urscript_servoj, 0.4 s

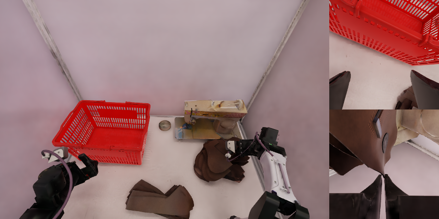R joints -28 82 68 -41 -21 -113, 358 -460 177, 65 8 -76, 76 0 65, 2. L joints -6 34 50 -39 -11 -22, 229 305 263, 92 11 -38, 23 -93 28, 87. Camera -68 -22 878, 71 -2 -71, -3 -100 0
servoj([-0.4907, 1.4369, 1.1909, -0.7124, -0.3695, -1.9703]) # right
rq_move(250) # right
servoj([-0.1049, 0.5928, 0.8807, -0.6786, -0.1963, -0.3859]) # left
rq_move(0) # left

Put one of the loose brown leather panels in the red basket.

servoj([-0.4967, 1.4211, 1.2043, -0.7346, -0.3730, -1.9766]) # right
rq_move(255) # right
